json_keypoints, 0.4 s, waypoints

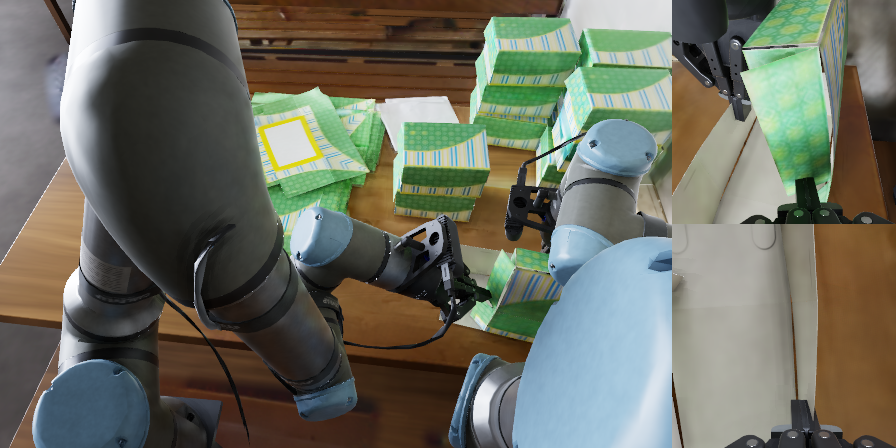R 322 -283 67, 9 -4 -100, 97 -22 9, 2. L 250 -171 95, 7 -81 -58, -100 -9 0, 0. Camera -104 4 768, 58 8 -81, 9 -100 -3
{"right": {"points": [311.6, -278.7, 187.0, 311.3, -280.7, 66.4, 333.0, -285.7, 68.5]}, "left": {"points": [241.6, -72.8, 164.0, 240.1, -171.4, 94.9, 260.1, -169.6, 94.9]}}

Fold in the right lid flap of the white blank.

{"right": {"points": [311.4, -278.8, 186.8, 312.1, -281.0, 66.4, 331.7, -285.4, 68.3]}, "left": {"points": [246.1, -82.2, 164.6, 244.6, -180.6, 95.2, 264.6, -178.8, 95.3]}}
